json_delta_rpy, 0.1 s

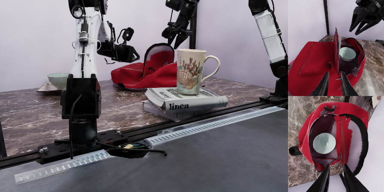R 412 -166 200, 39 16 -91, 84 34 42, 33. L 444 18 153, 28 -92 -27, -95 -30 2, 29. Camera -552 563 269, 83 -49 -25, -51 -86 -1

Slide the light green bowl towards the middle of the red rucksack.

{"right": {"grip": 0.36}, "left": {"rotation": {"roll": 0.0, "pitch": -0.2, "yaw": -0.1}, "grip": 0.32}}
